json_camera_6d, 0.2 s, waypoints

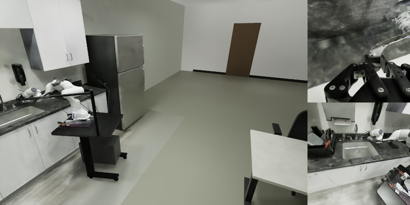R -1877 -33 2330, -86 39 32, -32 6 -95, 30. Camera 972, 0 -92 -39
{"arm": {"position": [-1.877, -0.033, 2.330], "rotation": [0.387, 0.919, -0.074, -0.321, 0.060, -0.945], "gripper": 0.030}}

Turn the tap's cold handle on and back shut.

{"arm": {"position": [-1.889, -0.034, 2.333], "rotation": [0.404, 0.914, -0.027, -0.255, 0.084, -0.963], "gripper": 0.000}}
